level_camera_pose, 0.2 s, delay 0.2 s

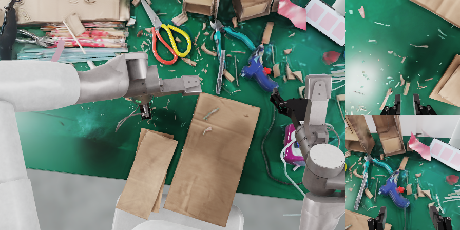R 290 949 313, -3 59 81, 100 1 2, 70. L -75 1090 311, -1 100 1, 19 1 -98, 20. Camera 1125, 0 97 26, 100 0 0
R573737328497559581600501502070 L481772328499600501519501402020

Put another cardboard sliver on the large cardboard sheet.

L480773328500600501517500401021
